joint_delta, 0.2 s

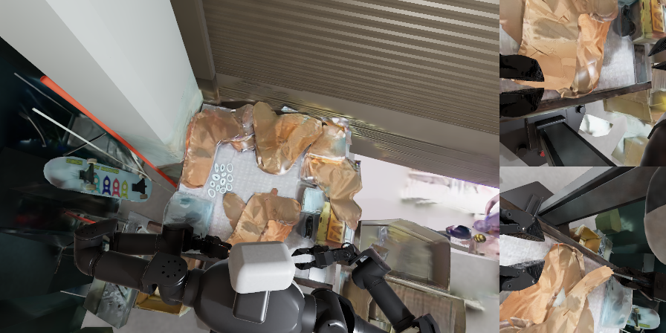R joints 56 -73 -17 -129 -13 -12 62, 130 -179 142, -28 71 -65, 93 36 0, 29. L joints -60 90 -114 -158 16 35 -21, 104 109 117, -7 -58 -81, -99 14 -2, 8. Camera 145 32 1368, 29 6 -96, 20 -98 0

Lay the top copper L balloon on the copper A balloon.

R500500500500500500500501 L514484486514487496520492
